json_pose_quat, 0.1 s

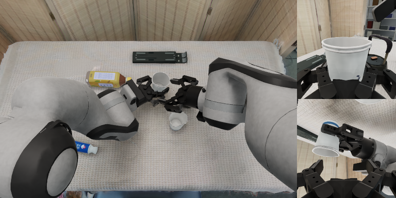R 513 -118 183, 49 69 -53, -82 58 0, 85. L 588 -115 92, 49 -86 -16, -87 -50 0, 58. Camera 197 -29 856, 39 -3 -92, -7 -100 0
{"right": {"position": [0.513, -0.118, 0.183], "rotation": [0.430, -0.402, 0.777, 0.222], "gripper": 0.085}, "left": {"position": [0.588, -0.115, 0.092], "rotation": [0.326, 0.657, -0.381, 0.562], "gripper": 0.058}}

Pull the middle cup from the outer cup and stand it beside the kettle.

{"right": {"position": [0.547, -0.111, 0.185], "rotation": [0.437, -0.342, 0.809, 0.194]}, "left": {"position": [0.588, -0.115, 0.091], "gripper": 0.057}}
